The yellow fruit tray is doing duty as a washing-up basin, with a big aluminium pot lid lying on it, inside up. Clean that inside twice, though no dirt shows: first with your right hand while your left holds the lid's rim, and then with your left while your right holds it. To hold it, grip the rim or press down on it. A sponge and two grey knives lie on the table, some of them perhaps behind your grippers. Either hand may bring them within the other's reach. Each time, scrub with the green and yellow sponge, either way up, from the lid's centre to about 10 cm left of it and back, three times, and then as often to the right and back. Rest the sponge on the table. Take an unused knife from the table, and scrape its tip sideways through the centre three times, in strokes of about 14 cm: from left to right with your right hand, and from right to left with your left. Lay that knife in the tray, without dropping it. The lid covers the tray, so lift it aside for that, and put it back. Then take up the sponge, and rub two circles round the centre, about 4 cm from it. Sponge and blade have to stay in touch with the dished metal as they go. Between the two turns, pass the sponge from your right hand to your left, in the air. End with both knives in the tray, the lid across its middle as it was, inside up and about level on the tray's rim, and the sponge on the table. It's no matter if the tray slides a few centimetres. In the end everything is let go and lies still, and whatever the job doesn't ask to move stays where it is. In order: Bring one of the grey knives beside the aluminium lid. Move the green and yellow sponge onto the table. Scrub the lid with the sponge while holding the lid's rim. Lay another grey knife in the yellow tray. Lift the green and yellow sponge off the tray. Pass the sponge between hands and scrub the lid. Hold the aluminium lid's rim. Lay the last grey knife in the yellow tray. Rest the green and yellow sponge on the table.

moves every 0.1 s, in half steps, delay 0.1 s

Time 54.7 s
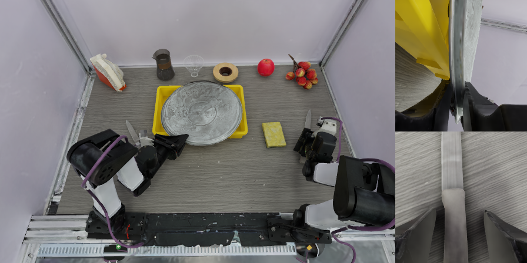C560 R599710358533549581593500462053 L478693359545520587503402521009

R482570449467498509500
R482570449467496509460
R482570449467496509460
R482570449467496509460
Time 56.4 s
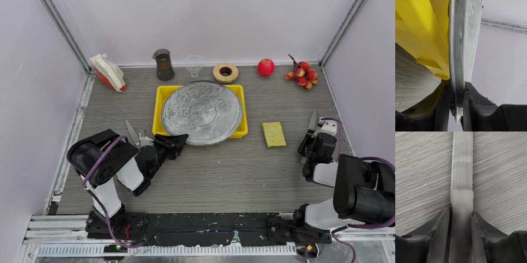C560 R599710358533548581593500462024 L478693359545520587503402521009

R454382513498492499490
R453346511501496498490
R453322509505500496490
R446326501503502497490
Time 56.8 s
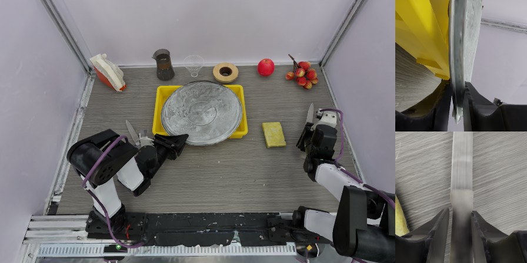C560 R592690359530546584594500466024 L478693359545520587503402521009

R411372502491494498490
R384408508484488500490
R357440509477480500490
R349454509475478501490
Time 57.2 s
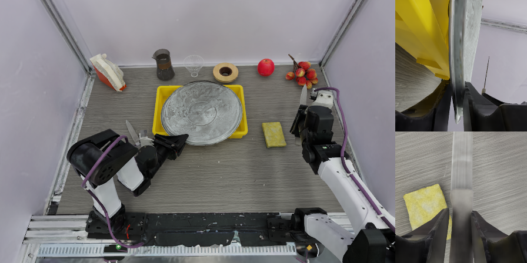C560 R574673362521548585597499476024 L478693359545520587503402521009

R347456510477476500490
R345452510480476502490
R347448512482476501490
R347446512482476501490
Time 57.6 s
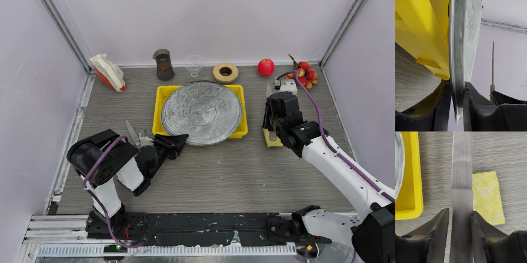C560 R547670364506560580600497495024 L478693359545520587503402521009

R340450507478472504490
R330454500474466505490
R331456497472466506490
R332456493472466506490
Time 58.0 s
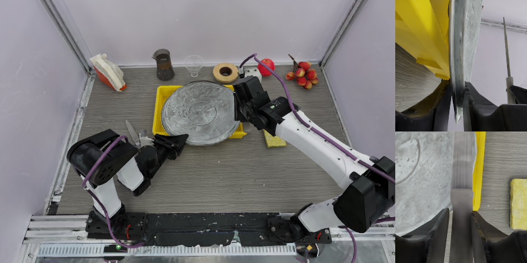C560 R521665368493568573599498512024 L478693359545520587503402521009

R332458501479470506490
R330460508486472508490
R366478502491480507490
R403496496495488504490
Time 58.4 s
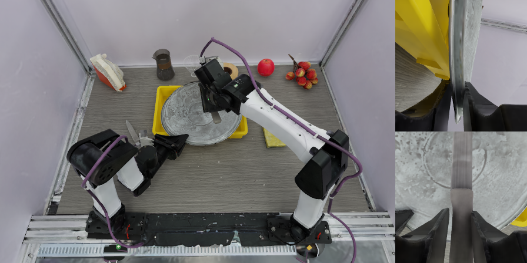C560 R493662372480574565596503526024 L478693359545520587503402521009

R446516492498498499490
R462520504502504499490
R473518508504504499490
R479518508503504497490
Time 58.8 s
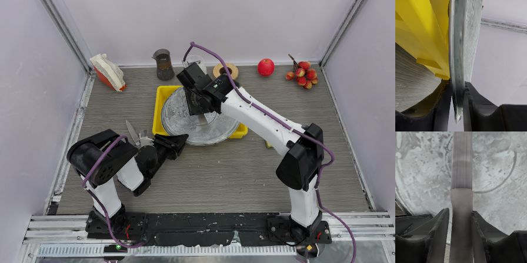C560 R489669372483577561596501526024 L478693359545520587503402521009

R483500507
R485490504507502502490
R485482504507502502490
R486478502507500504490
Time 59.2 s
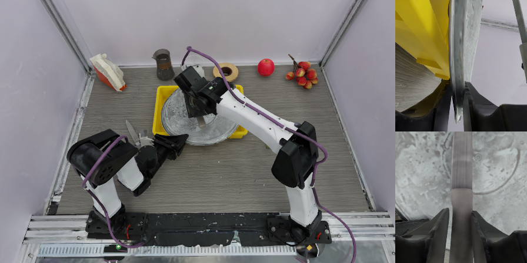C560 R489672372484578561597500525024 L478693359545520587503402521009

R486478502507500504490
R486478502507500504490
R486478502507500502490
R488478503507500502490
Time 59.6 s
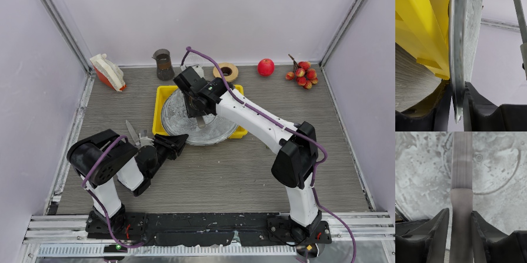C560 R487671372484577562597500525024 L478693359545520587503402521009

R493480506505500503490
R499490504
R503498503
hold
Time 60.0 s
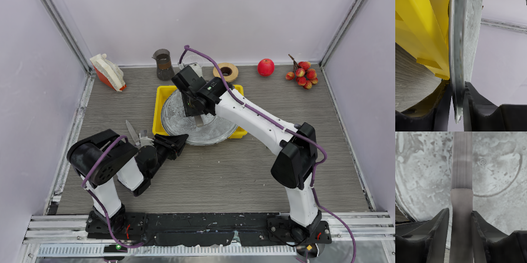C560 R487669372483576563597500525024 L478693359545520587503402521009

hold
R507524452476474490490
R510546404451446482490
R517550391446442478490
R527546395448450479490
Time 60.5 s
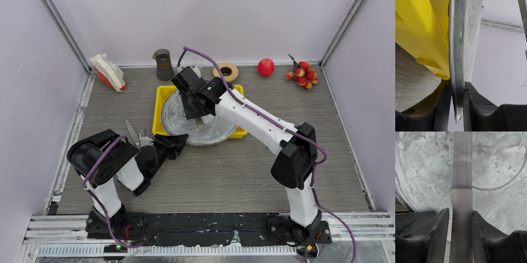C560 R487673366480583552593499538024 L478693359545520587503402521009

R527530426463480486490
R526520451473504493490
R530518460478532496490
R538518464478552496490
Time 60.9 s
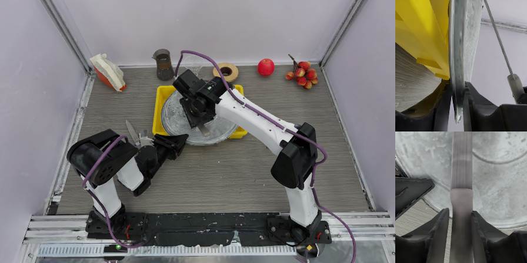C560 R489675360481588543591500541024 L478693359545520587503402521009

R544518465482570497490
R552516471486582496490
R556516478493586496490
R559514481495586495490
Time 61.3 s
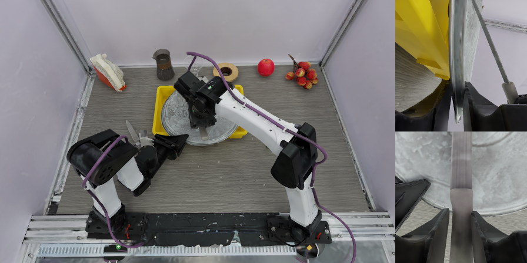C560 R493675359494590544600503508024 L478693359545520587503402521009

R558512484496576493490
R555512482498564492490
R548510485499546490490
R542508486499532488490
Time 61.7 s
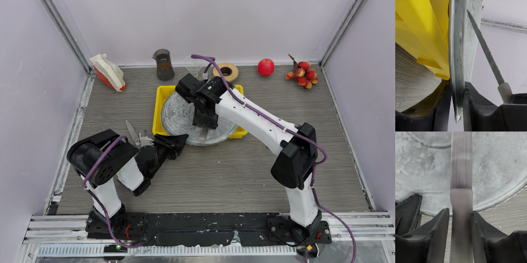C560 R497675359507589546597505476024 L478693359545520587503402521009

R531502514506504486490
R522496542514482484490
R493492543513444486490
R468492542511416489490
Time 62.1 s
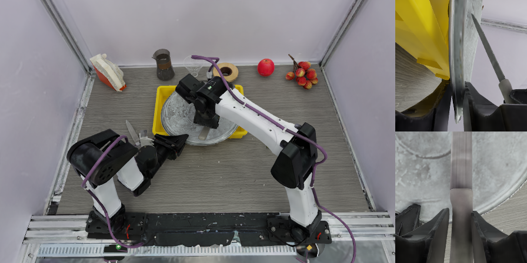C560 R498674362508586551598504479024 L478693359545520587503402521009

R455498517499396490490
R447506490489384491490
R465518456474386491490
R481526433465390487490
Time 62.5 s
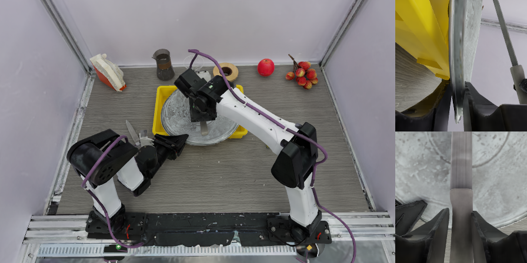C560 R491674363485587548595499530024 L478693359545520587503402521009

R503526429465418487490
R520526432467442484490
R527522449472478489490
R530520458477506492490
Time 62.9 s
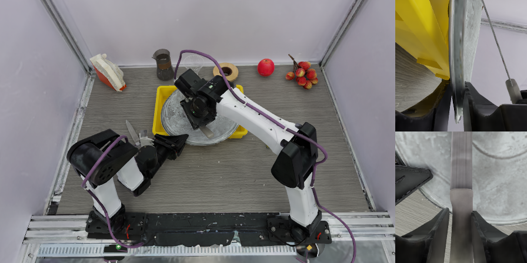C560 R491675359480590538586498552024 L478693359545520587503402521009

R532520460476534494490
R539520460476556494490
R544518463478576496490
R550518469482592497490
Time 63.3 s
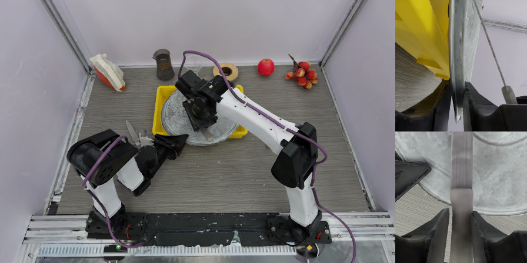C560 R493676356487592536595502530024 L478693359545520587503402521009

R550514478489596497490
R553514481493596496490
R552512485496584493490
R553512487497572490490
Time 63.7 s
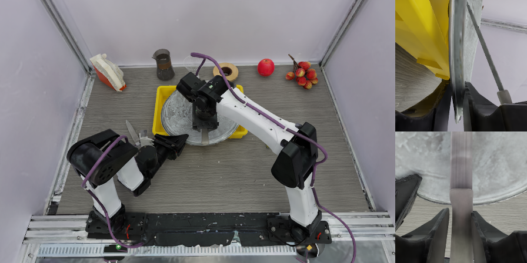C560 R496676356498592539600505493024 L478693359545520587503402521009

R549510488497552490490
R543510490497536488490
R532504518505506488490
R525498545515480486490
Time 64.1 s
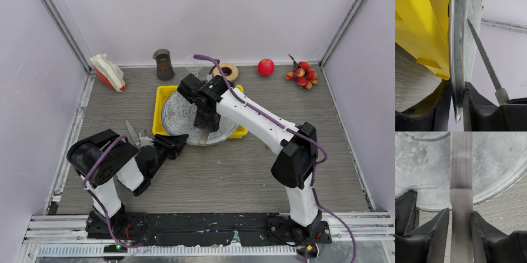C560 R498676357507591540596504474024 L478693359545520587503402521009

R503496547515442486490
R479494543511412489490
R466500514501388489490
R457506487492376492490
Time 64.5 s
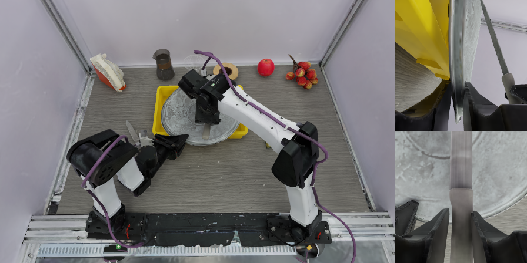C560 R496675363497588548600501503024 L478693359545520587503402521009

R476516453476374488490
R498524426464376483490
R518524422464402481490
R533524424464428481490
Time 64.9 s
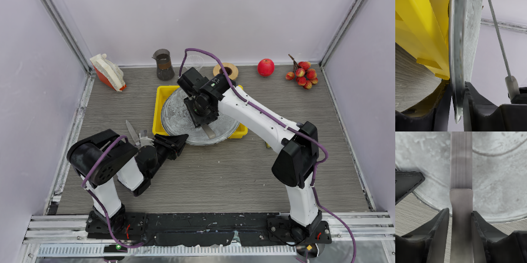C560 R493676358480592534584498554024 L478693359545520587503402521009

R534518443471470485490
R530516452474502491490
R529516455474534495490
R531514456474558495490
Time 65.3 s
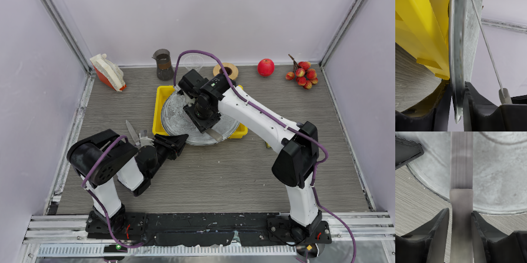C560 R495676355482594529580497559024 L478693359545520587503402521009

R532514460476580496490
R533514464481594497490
R534512474487600497490
R536512480489600497490
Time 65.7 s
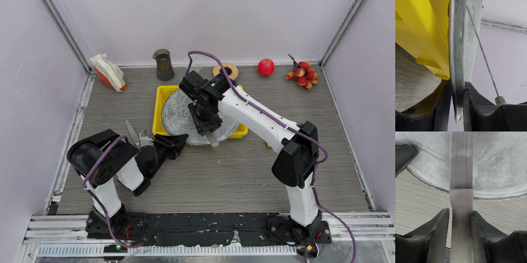C560 R496677353490595529597503525024 L478693359545520587503402521009

R536512482492586494490
R537510485494574493490
R535510484493554491490
R531510485492538492490
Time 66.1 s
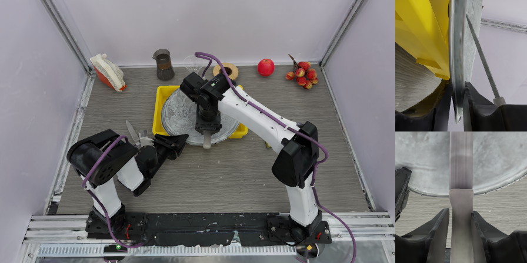C560 R498677353499595532599504489024 L478693359545520587503402521009

R529510484492522492490
R526510482492512492490
R526510482491508490490
R526510482491504490490
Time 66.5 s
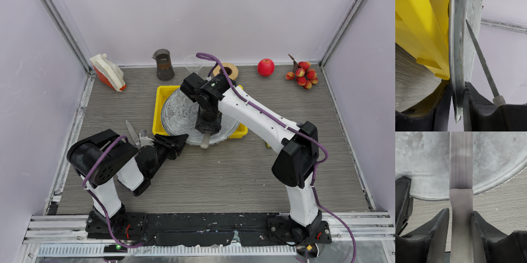C560 R498677354502595532598505481024 L478693359545520587503402521009

R524510483491504490490
R520508484492502492490
R517508487492500494490
R512508490493500496490
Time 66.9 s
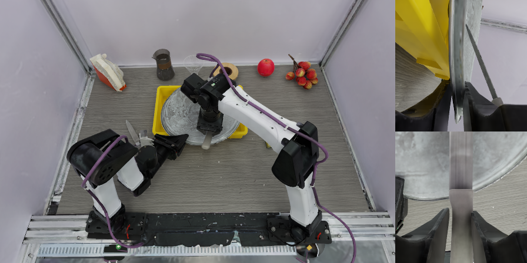C560 R500677353504595531598502480024 L478693359545520587503402521009

R510508491495500497490
R506506492
R504506493
R499498498
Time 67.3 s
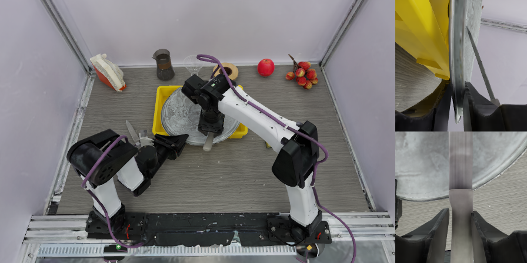C560 R501678352506596529598500479024 L478693359545520587503402521009

hold
R498496499
R496496501
R496496501
R496496501
R496496501
R496496499
R496496499
R498496499
R498496499
R498496499
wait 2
R515470494498498499490
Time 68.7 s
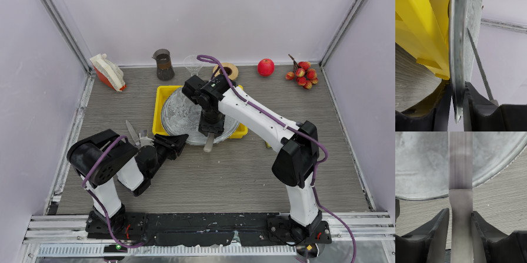C560 R502679351506596528598500479024 L478693359545520587503402521009

R532444489495496497490
R561408495501484498490
R585380505511474501490
R606396530534452509490
R617418548552434516490
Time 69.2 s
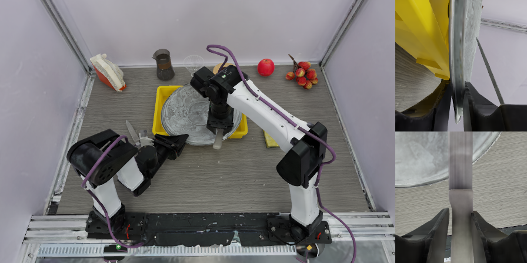C560 R513667351505596527599499486024 L478693359545520587503402521009

R632460540556422515490 L500468500516500504493
R630484542558416513490 L500434500531502508493
R619500548557412511490 L500404500541502507493
R615506549557410511490 L498382501547500504493
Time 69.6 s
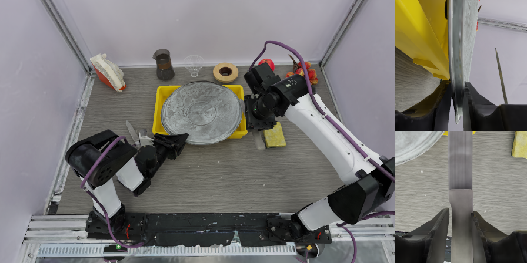C560 R540664348488590542598505516024 L478689359545516588504401516008

R623506555557424509490 L499366502546500500494
R633502558556436507490 L501346504546500495494
R567500575547444505490 L501326502547502491494
R497502586538446504490 L503310503549502488494
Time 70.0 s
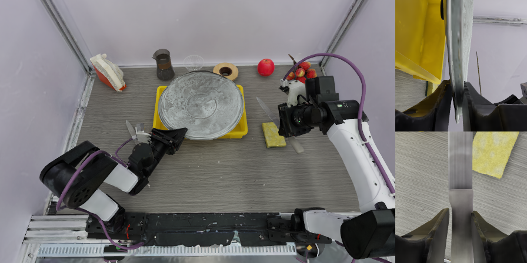C560 R566668349475582552593505536024 L477676358546506589503400505008

R426500593528444503490 L502308499546504487494
R403506592520450505490 L500314494545506490494
R403502592518458503490 L459366487531508493494
R407488597522464504490 L418414481520508497494
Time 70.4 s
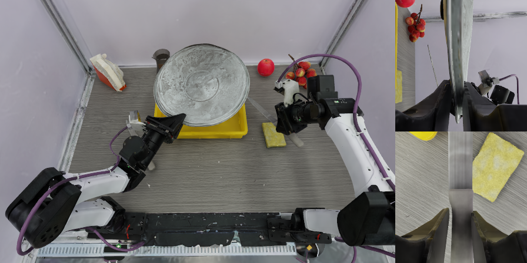C560 R556673355463581545582506557024 L477653358547489588495401490008

R408480601524466506490 L379450482513504501494
R405482599522468506490 L365470480511502503494
R404488595519468507490 L370488480506504507494
R401490592519468507490 L379498482504506507494
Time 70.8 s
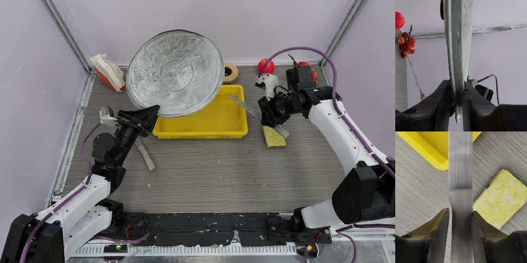C560 R545674364456580541573505569024 L451647361538487592494401489008

R400492588517468508490 L373498490502502508494
R398492587517466508490 L365496494502498508494
R397494585517466508490 L387494496502496508494
R398496581515466508490 L411486500504496507494
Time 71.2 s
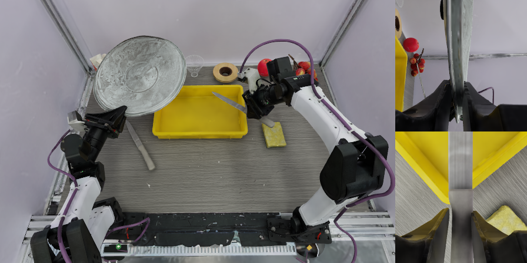C560 R533675373450579535563504578024 L423654363525498597490401500008

R399502578512468507490 L465460495516504514494
R399506576512470507490 L502444491524512518494
R400524574513474509490 L516442491527512522494
R401540569513476509490 L514444492527510522494
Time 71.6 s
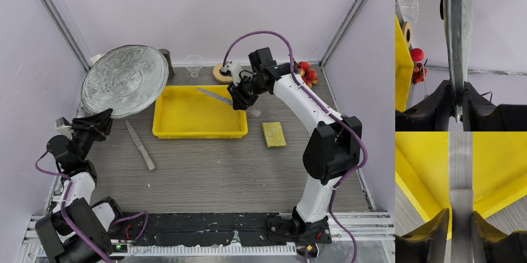C560 R521678383446578531553503585024 L418656363524501597486401504008

R411562560515482508490 L511444495527506522494
R414572565520488511490 L507444496527504522494
R424580556520490511490 L507446496526504520494
R434592546517492510490 L503456497521502517494
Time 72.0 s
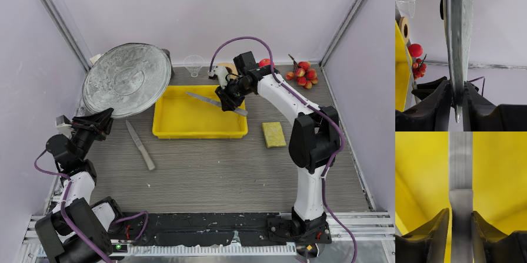C560 R513688388444578528547503588024 L419653363527497596489401500008

R447592534512494507490 L503472497516500514494
R458584528510496507490 L501486498508500508494
R466570526510498507490 L499496498503498503494
R470560525510498507490 L496502501
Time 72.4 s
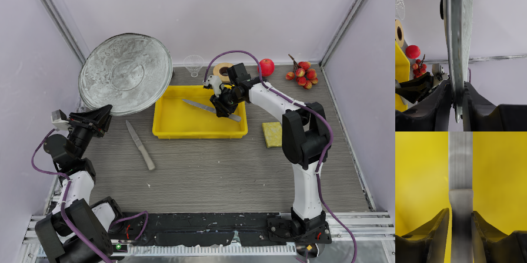C560 R510701388443578526546503589024 L420649362528491595496400492008

R472552520508498506490 L497504503
R475550515505498505490 L497506503
R475538513505498505490 L497506503
R475528515508498506490 L497506503
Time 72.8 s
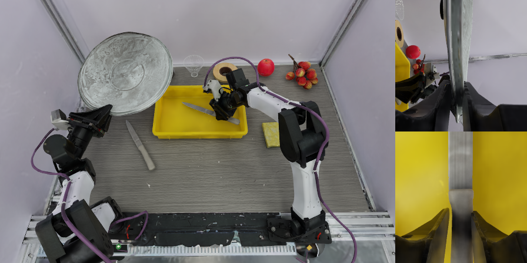C560 R510707388443578526546503589024 L420648362528491595496400492008

R475520515508498506525 L497506503
R475518515508498506525 L497506503
R475516515506498507524 L497506503
R477516513505498505500 L497506503
